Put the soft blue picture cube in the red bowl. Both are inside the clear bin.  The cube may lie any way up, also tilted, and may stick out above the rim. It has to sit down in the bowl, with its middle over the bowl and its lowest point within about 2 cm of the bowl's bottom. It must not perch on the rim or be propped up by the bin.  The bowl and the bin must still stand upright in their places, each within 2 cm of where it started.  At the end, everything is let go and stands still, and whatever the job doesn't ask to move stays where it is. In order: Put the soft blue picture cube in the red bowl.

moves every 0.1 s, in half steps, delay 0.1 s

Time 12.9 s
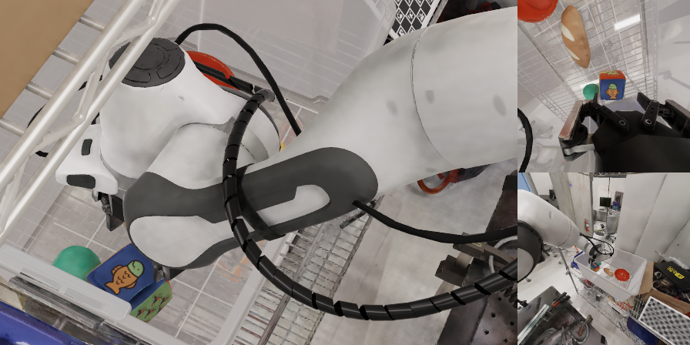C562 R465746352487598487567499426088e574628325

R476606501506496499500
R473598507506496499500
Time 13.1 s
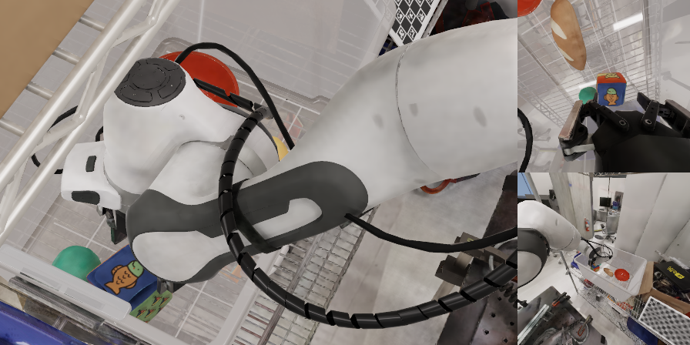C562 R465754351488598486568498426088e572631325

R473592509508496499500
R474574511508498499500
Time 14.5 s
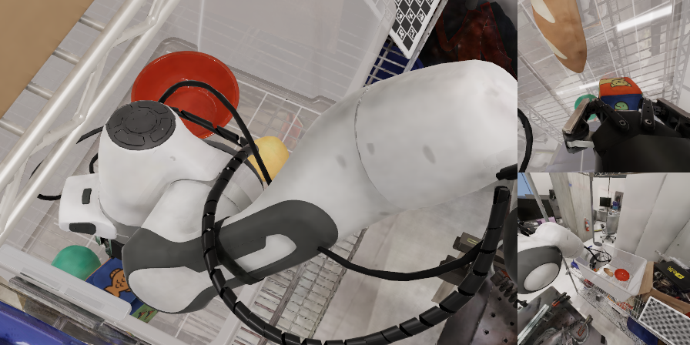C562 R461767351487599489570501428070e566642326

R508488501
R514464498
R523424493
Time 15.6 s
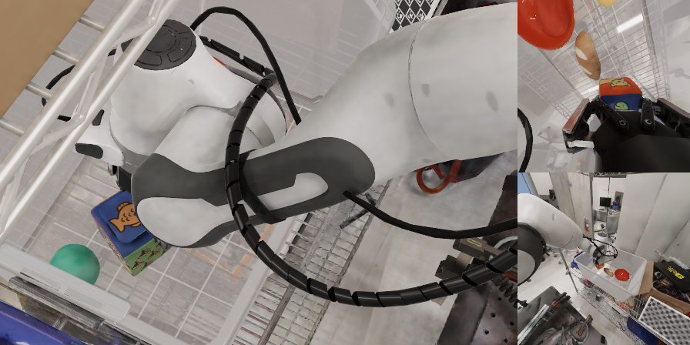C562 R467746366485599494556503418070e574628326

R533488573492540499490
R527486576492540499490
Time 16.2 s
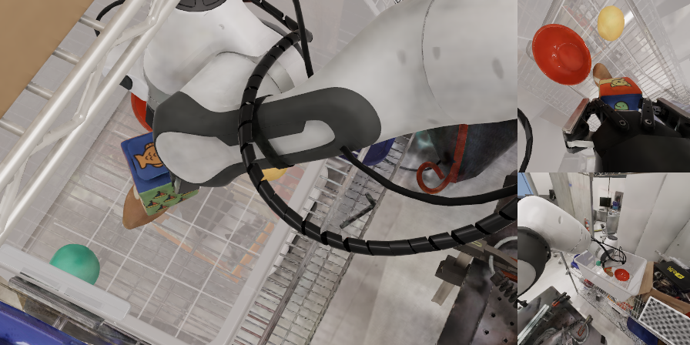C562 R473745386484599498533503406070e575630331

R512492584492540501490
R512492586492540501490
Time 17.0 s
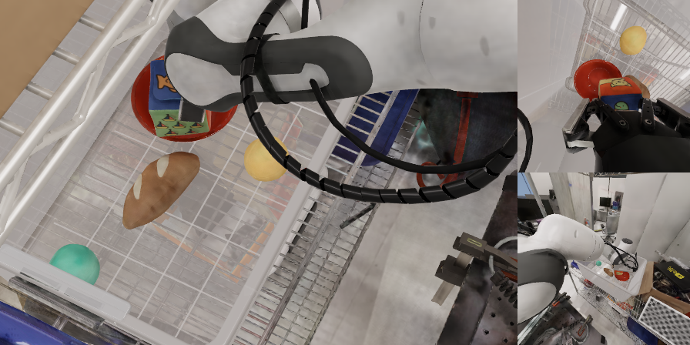C562 R479746413483599503497503400070e575639339

R498530550494534503490
R495534538494530503490
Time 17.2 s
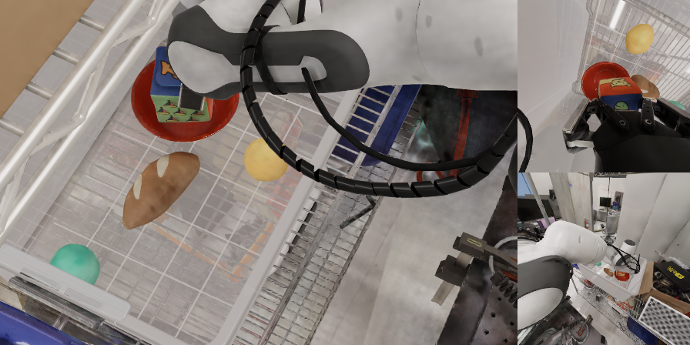C562 R479748418483598505489503401070e574643341

R494532530494526503490
R495520526494522503490
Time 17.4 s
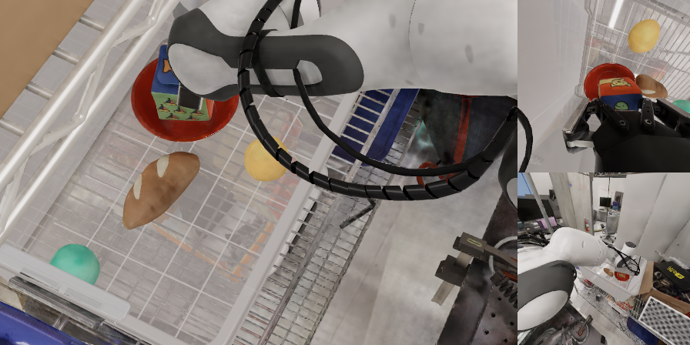C562 R479751420484598505484503401070e574646342

R496514520494518503490
R496508516494516503490
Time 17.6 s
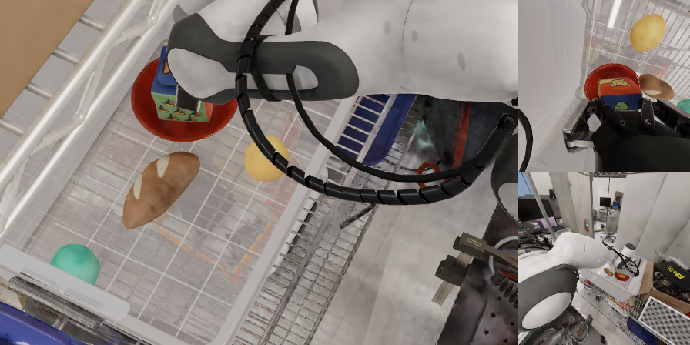C562 R479754421484598506480503402070e573649342

R497508512494514503490
R499508510494514503490
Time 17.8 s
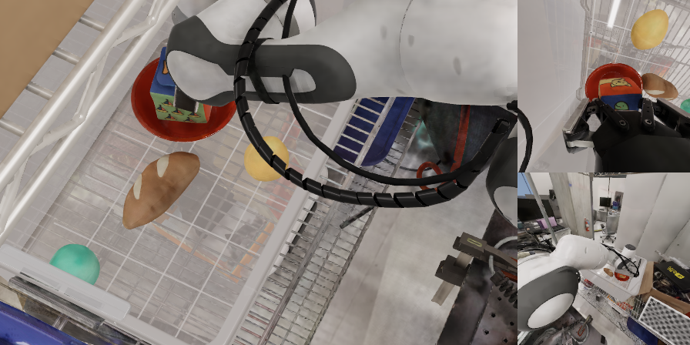C562 R478755422484598506478503402070e573651342

R499508508494512503490
R501508508494512503490
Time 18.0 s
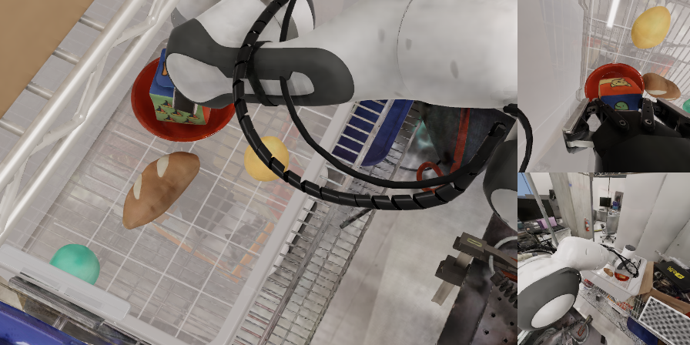C562 R478757422484598506477502403070e572653343

R501504510496512503490
R501498510496512503490
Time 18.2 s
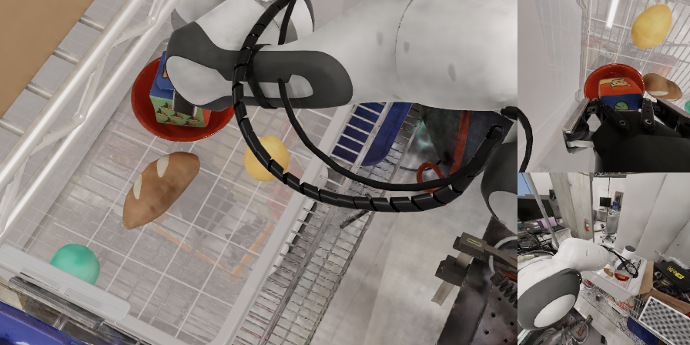C562 R478758422484599506476502403070e572654343

R499492510496510503490
R499490510496508503490
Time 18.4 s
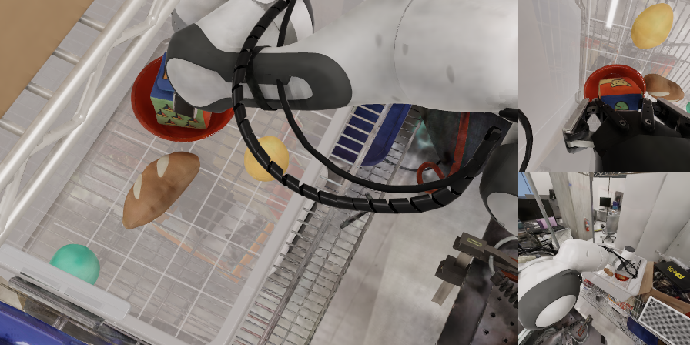C562 R478759422484599506475502403070e572654343

R499488508496508503490
R501490508496508503490
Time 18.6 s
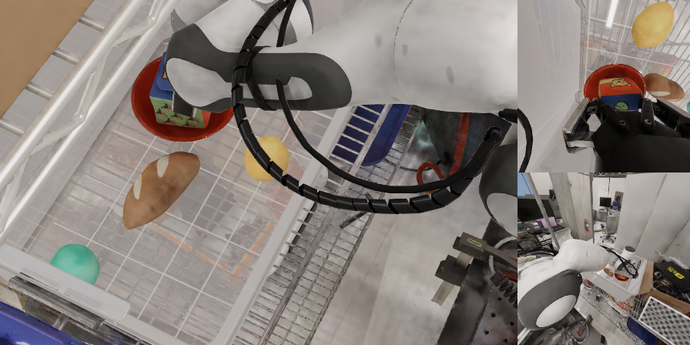C562 R478759422484598506475502403070e572655343

R503492506496508501490
R503494504496504501490
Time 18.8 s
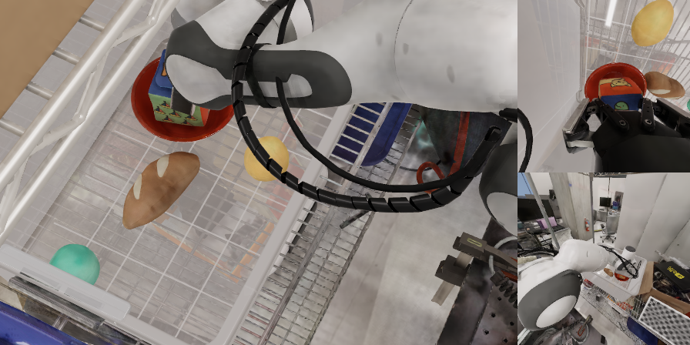C562 R478758423483598506473501404070e572655343

R504496500
hold
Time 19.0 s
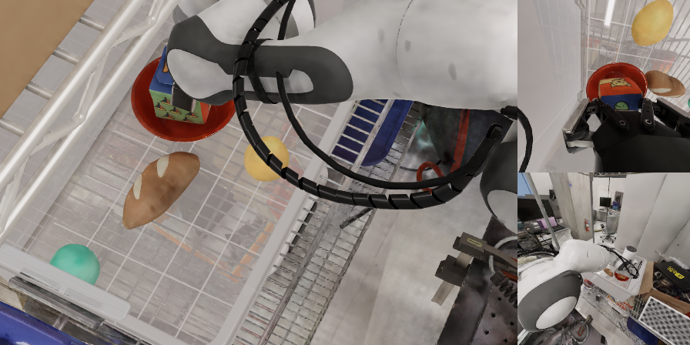C562 R478758424483598505472500404070e573655344

R500500496
R499500496
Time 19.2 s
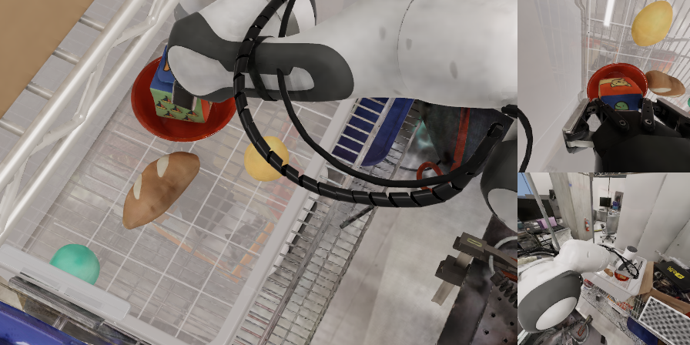C562 R479758424483598505471500404070e573655344

R499500496
R499500496
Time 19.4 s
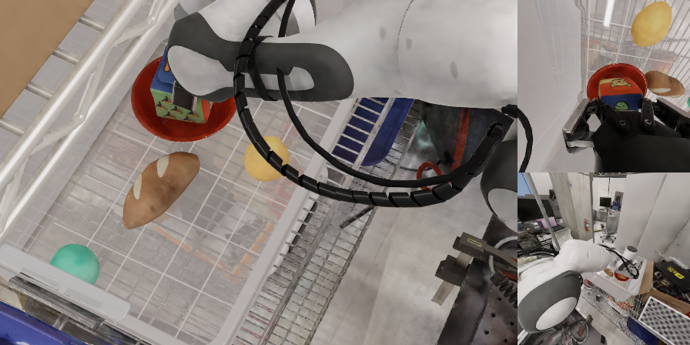C562 R479758424483598505471500404070e573655344

hold
hold
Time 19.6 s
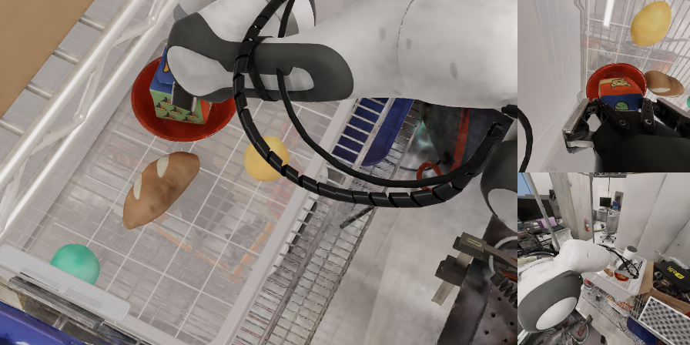C562 R478758423483598505472499404070e573655344

hold
hold
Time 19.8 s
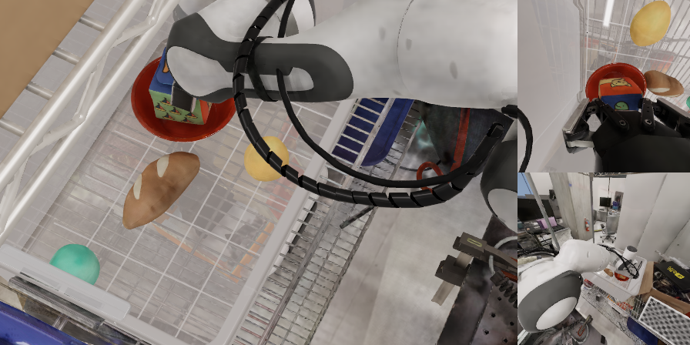C562 R478758423483598504472499404070e573655344

hold
R502514500
R500528500
R500540500
R498548502
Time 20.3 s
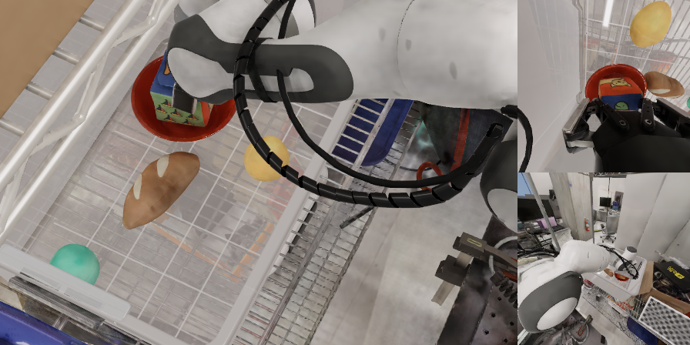C562 R479759423483598504471499404070e573655344

R495540505
R491532507
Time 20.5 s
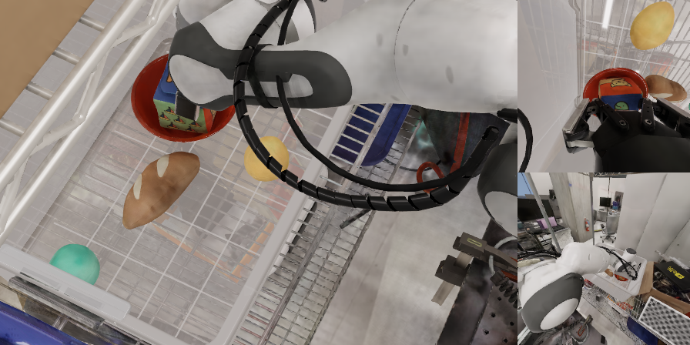C562 R480763422484599503471498404070e572657344

R489520509506500503518
R491514509506500503518
